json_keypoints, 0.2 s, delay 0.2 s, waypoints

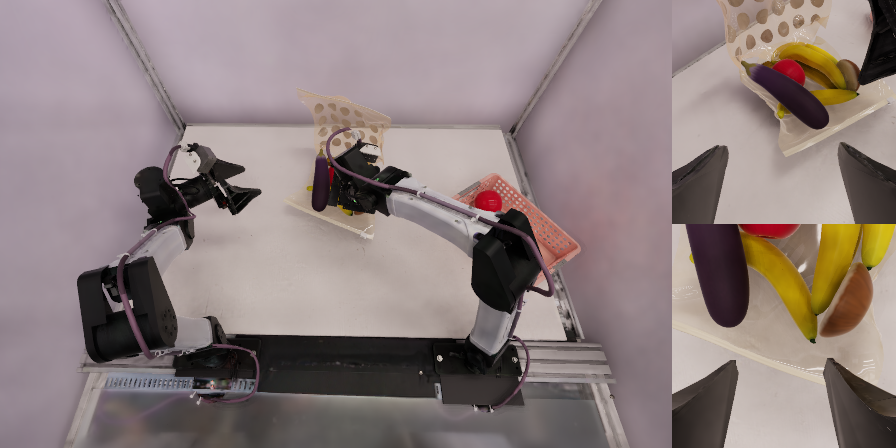R 360 1 126, 63 16 -76, -4 -97 -23, 62. L 361 242 216, 60 -80 -1, -80 -60 1, 80. Camera -121 16 838, 50 2 -87, 2 -100 -1
{"right": {"points": [284.2, -17.6, 217.0, 361.8, 40.8, 135.5, 358.3, -38.9, 116.2]}, "left": {"points": [289.0, 338.1, 216.8, 321.1, 212.2, 216.7, 400.9, 272.1, 215.5]}}

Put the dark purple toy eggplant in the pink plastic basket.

{"right": {"points": [310.3, 34.9, 207.5, 402.0, 89.2, 138.8, 392.6, 11.9, 113.8]}, "left": {"points": [289.1, 338.0, 217.4, 321.2, 212.1, 217.3, 401.1, 272.1, 215.5]}}
